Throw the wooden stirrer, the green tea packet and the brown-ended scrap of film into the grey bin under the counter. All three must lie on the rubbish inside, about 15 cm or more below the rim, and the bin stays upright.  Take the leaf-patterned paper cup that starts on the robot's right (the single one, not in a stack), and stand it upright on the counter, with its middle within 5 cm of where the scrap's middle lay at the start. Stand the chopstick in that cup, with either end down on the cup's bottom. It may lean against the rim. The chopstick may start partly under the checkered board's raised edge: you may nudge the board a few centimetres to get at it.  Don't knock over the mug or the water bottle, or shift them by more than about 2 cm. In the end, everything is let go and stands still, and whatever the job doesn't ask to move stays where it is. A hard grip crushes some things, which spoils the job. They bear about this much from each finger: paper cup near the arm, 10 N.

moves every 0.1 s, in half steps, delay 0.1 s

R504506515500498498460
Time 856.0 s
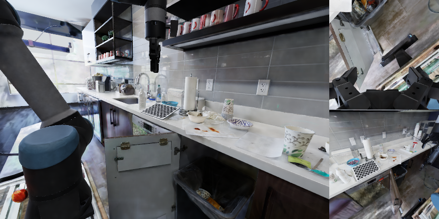C512 R493495385500600502498502400085

R508514527501494496460
R517530563503488490460
R525546592504484486490
R535564628506478483460
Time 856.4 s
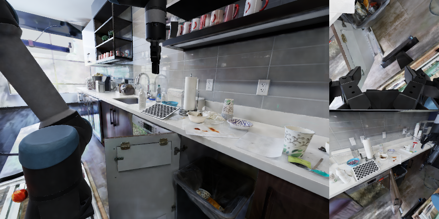C512 R494496390503600503501503400057

R543576653507472479472
R547586672508468475484
R549590683508466473484
R548594689510466473493
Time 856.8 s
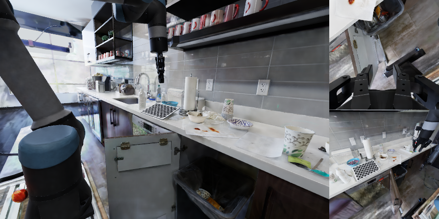C512 R499503406511599506511505401033

R548596691510466473500
R548596692510466473500
R546596692508466473500
R546598692508466473500
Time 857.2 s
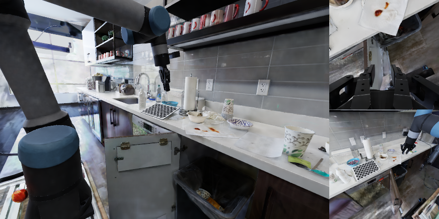C512 R506513429521597513526507404029

R546598690508466473500
R548596691508466473500
R550594691508466473500
R550594691508466471500
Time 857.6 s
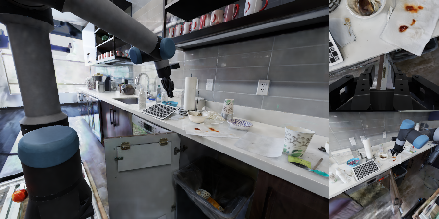C512 R512524452530593520540506409029

R550594693510464471500
R549592685510466473500
R546592676508466473500
R544590650507470477500
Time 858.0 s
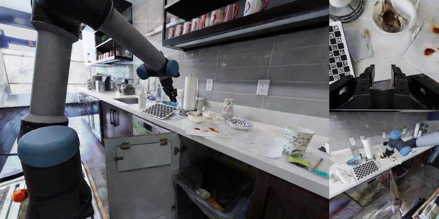C512 R519536478538587530555504417029

R541588627505474478500
R533576596504480482500
R526564570504484486500
R518546545501490492500
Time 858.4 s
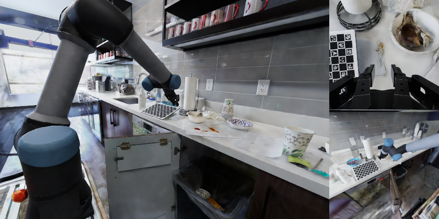C512 R524544491542583535563501422029

R511530526501494496500
R504520515
R501512506
R499510504
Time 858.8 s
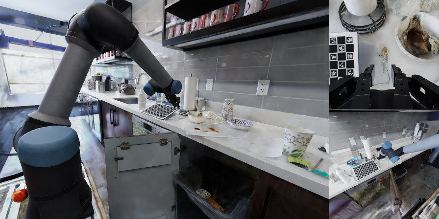C512 R526548495543582537565500424029

R498508502
R498506502
R498504502
hold
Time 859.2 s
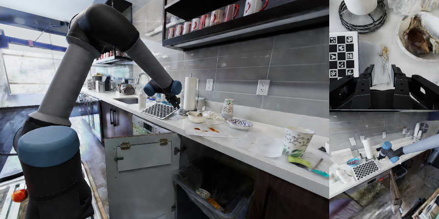C512 R526549495543582537565500424029

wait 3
R506510503
R511522506
R520546513
R530564518
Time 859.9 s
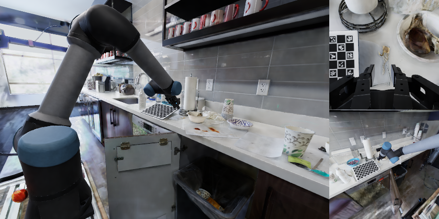C512 R526550496543582537566500424029

R535576521500498500500
R539582522
R536578519
R532570517
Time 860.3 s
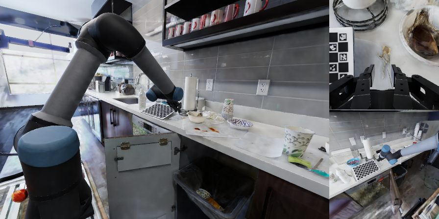C512 R530560499543582538566500425029

R526560514
R523550511
R517534506
R512522504
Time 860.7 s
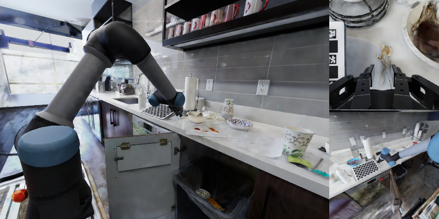C512 R532567501542582538566500425029

R508512501
R506506499
R506502499
R504500499
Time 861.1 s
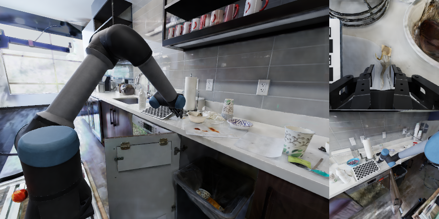C512 R533569501543582538566500425029

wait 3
R500502500
R500502502
R500504502
R500504502
R500506502
R502508502
R502506502
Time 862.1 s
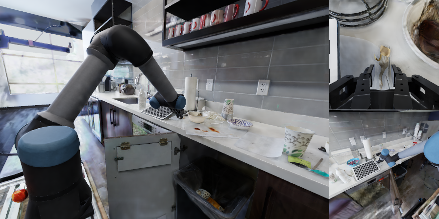C512 R534569501543582538566500425029

R502508502
R502508502
R500506502
R500506502
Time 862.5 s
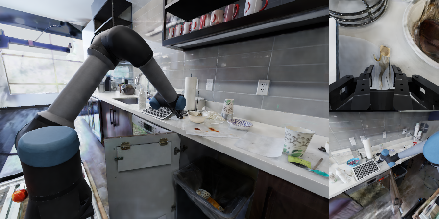C512 R534570501543582538566500425029

R500506502
R500506502
R500508502
R500500500
hold
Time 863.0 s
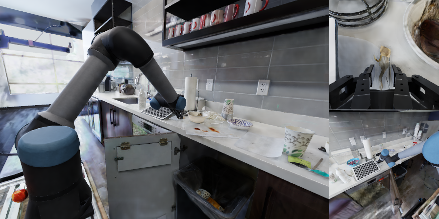C512 R534570502543582538566500425029

R498498498
hold
R498500498
hold
R498500500500500500471
R498500498500500500471
R498500498500500500471
hold
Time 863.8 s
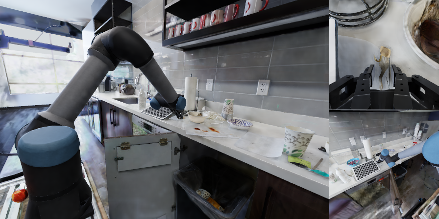C512 R534570502543582538566500425023

R498500498500500500482
R498500498500500500483
R498500498500500500483
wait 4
R496496497
R495492495
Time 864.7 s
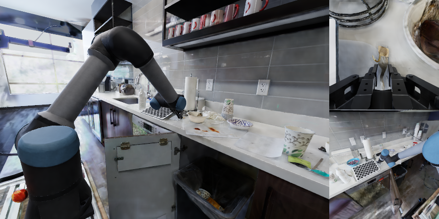C512 R534570502543582538566500425016

R493484495
R491476493
R493474495
R493476495
R494482497
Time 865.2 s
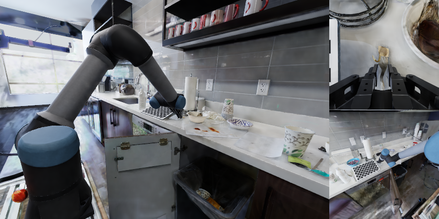C512 R533568501543582538566500425016

R496486499
R498490500
R498492502
R498494502
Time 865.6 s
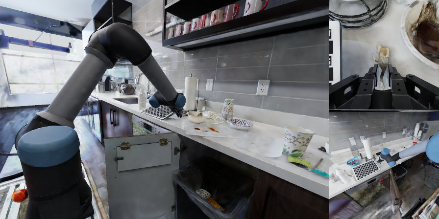C512 R533567500543582538566500425016

R498496502
hold
hold
hold
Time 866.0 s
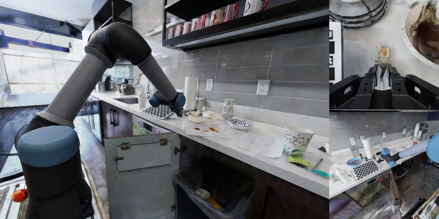C512 R533567500543582538566500425016

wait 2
R498498484
R495496467
R489494432
R483490403
R479488374
R476486357498498498490
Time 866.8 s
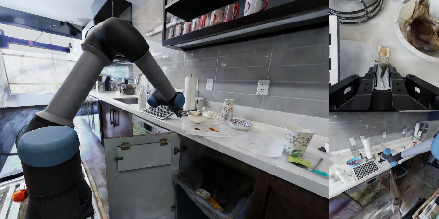C512 R531566494543582538566500425016

R473484333497492495490
R469482316495486491490
R468480300495482489490
R467480291494480487490
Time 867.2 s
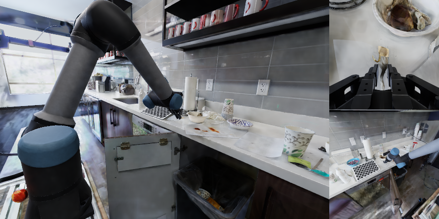C512 R528563475543582538568498427016

R466480285494480487490
R464480283494478487490
R462480283494478487490
R462480283494478487490
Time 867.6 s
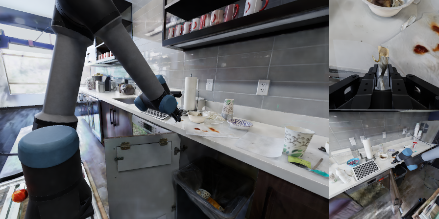C512 R524561450544580540574493433016

R466488283494478485490
R468496283494476485490
R485532294492474485490
R501566308492474483490
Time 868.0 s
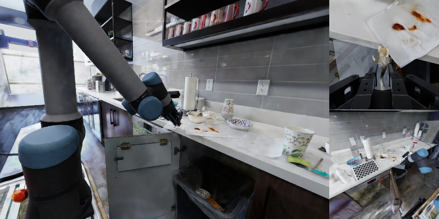C512 R521559423545579542579487441016

R524612342492474483490
R542644373492474483490
R554670403494476485490
R564684420494476485490
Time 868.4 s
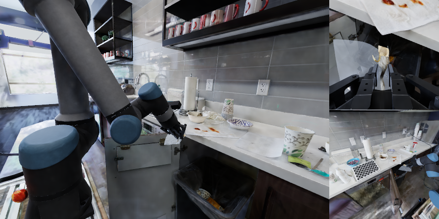C512 R524572402545577545585478452016

R568694433494478487490
R569698439494478487490
R581698457494478487490
R591698472494478487490
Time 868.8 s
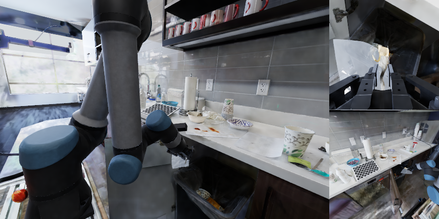C512 R533595394545575547588472460016

R606686505495482489490
R619676531497488494490
R633654563499492496490
R639638588
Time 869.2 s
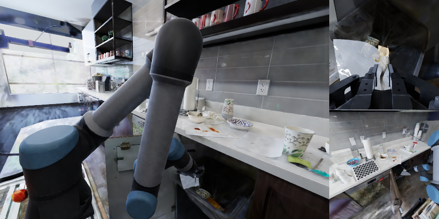C512 R544614394545575549589468467016

R641620603
R640610613
R627594605
R614584597
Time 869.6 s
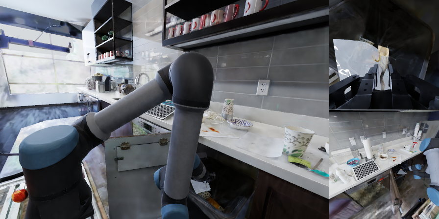C512 R562629405545574549589467468016

R588566577
R568554560
R543538538
R525526524
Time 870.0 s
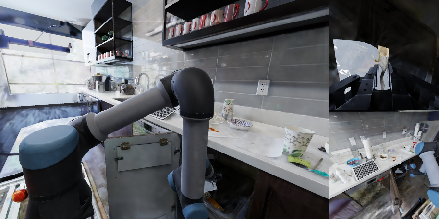C512 R574636415545574550589467468015

R510518512500500502525
R503512505500500502525
R500510502500500502525
R498510500500500502525
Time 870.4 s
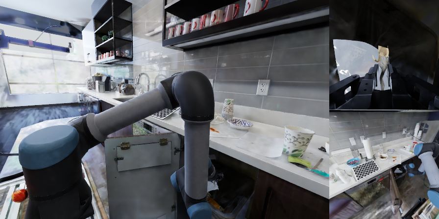C512 R576638417545574550589467468018

R498508500500500500518
R498506500
R498504500
hold
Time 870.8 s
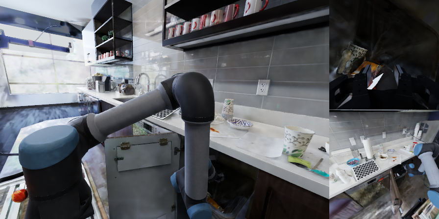C512 R576639417545574550589467468040

hold
hold
hold
hold
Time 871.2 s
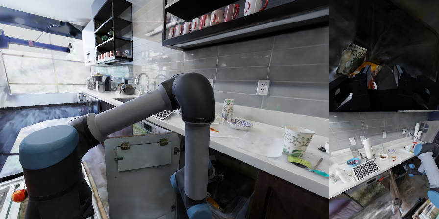C512 R576639417545574550589467468040

hold
hold
hold
hold
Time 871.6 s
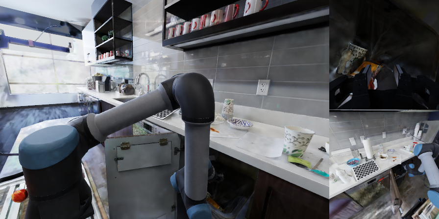C512 R576639417545574550589467468040

hold
hold
hold
R490488488
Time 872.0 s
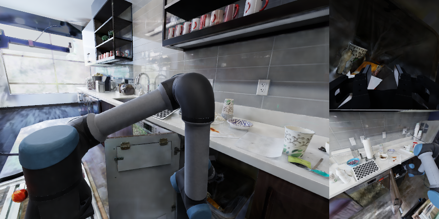C512 R576639417545574550589467468040

R481478477
R458450452
R440426427
R419398402
R405378384
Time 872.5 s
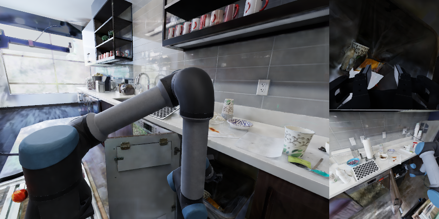C512 R570634411545574550589468468040

R404356376500502498540
R409340374502504498540
R430320383511516495540
R447308392519528495540
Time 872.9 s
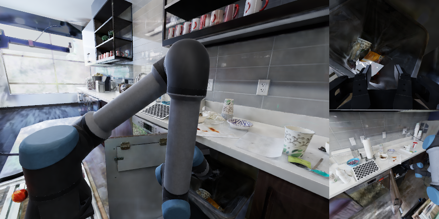C512 R559616396546574549589468467052

R471294405525538491533
R490286416532544490518
R505280424534546491505
R512278429534548489505
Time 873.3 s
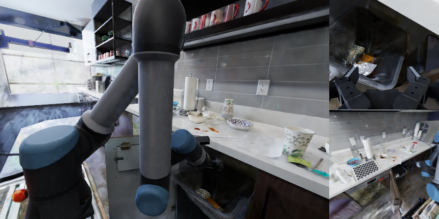C512 R556595386554568549582469452082

R537284435536552489500
R561288440538554489500
R605318454540556489500
R644342468542556488500
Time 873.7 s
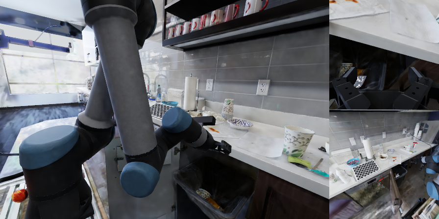C512 R560569379567559546569474432085

R680378483540554487500
R704406496538552487500
R713432506536550489500
R715450510534548489500
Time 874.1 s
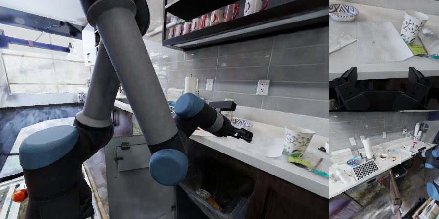C512 R579553376579548537550484415085

R697470509532542490500
R677486505527538492500
R639500501523530493500
R609508497517522494500
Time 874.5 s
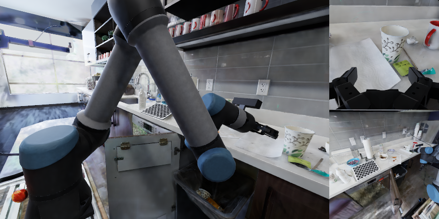C512 R606548376588540527531496405085

R573510498511514495500
R545508498506508497500
R524506499504504499500
R514504500
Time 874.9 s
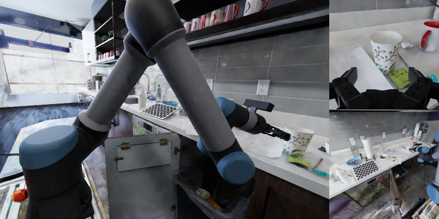C512 R613549376590538524526499403085

R508502499
R506502499
hold
hold
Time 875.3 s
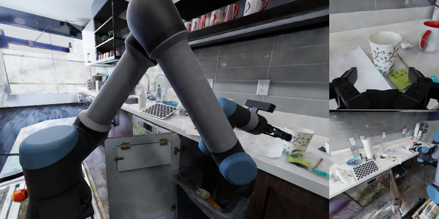C512 R615550376590537523525500403085

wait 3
R514502502
R528506504
R555512510
R579518513
